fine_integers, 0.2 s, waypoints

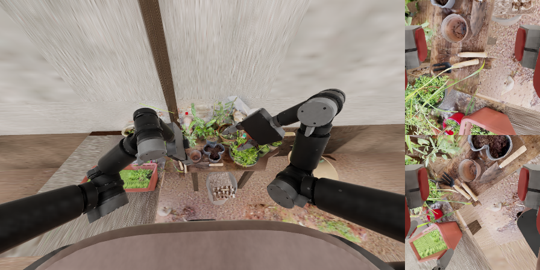R 507 -187 457, 40 36 -84, -54 -65 -54, 106. L 470 72 390, 35 -17 -92, -93 -14 -33, 106. Base. Camera 79 0 962, 68 -2 -73, -3 -100 0
50692,-18683,45734,-24491,9109,-3591,10600,46982,7219,38984,-22165,19891,-5833,10600,0,0,0

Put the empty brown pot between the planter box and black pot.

50628,-18589,45692,-24561,9070,-3587,10600,46990,7228,38981,-22166,19887,-5833,10600,1906,-396,15
